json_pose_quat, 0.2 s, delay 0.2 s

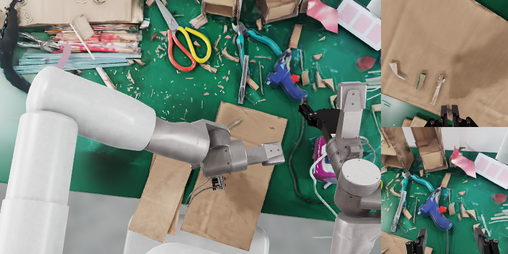R 462 -224 176, 79 14 -59, 17 -99 -1, 70. L 293 -12 30, 0 0 -100, -94 -34 0, 7. Camera 110 18 1125, 26 4 -97, 15 -99 0
{"right": {"position": [0.462, -0.224, 0.176], "rotation": [0.044, -0.889, -0.072, -0.450], "gripper": 0.070}, "left": {"position": [0.293, -0.012, 0.030], "rotation": [0.002, -0.818, 0.575, 0.000], "gripper": 0.007}}

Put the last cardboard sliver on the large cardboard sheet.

{"left": {"position": [0.285, -0.022, 0.022], "rotation": [0.002, -0.818, 0.576, -0.001], "gripper": 0.000}}
